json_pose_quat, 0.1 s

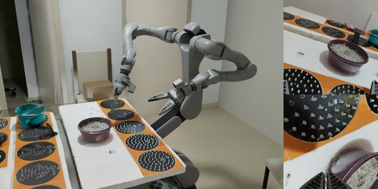R 571 79 136, 46 38 -80, 16 85 50, 4. L 364 264 204, 93 0 -37, 12 -95 29, 119. Camera 977 1675 840, -33 -88 -34, -94 35 0
{"right": {"position": [0.571, 0.079, 0.136], "rotation": [0.209, 0.138, 0.940, 0.233], "gripper": 0.004}, "left": {"position": [0.364, 0.264, 0.204], "rotation": [0.088, 0.818, 0.130, 0.553], "gripper": 0.119}}

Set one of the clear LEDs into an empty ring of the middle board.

{"right": {"position": [0.558, 0.085, 0.143], "rotation": [0.205, -0.059, 0.961, 0.174], "gripper": 0.000}}
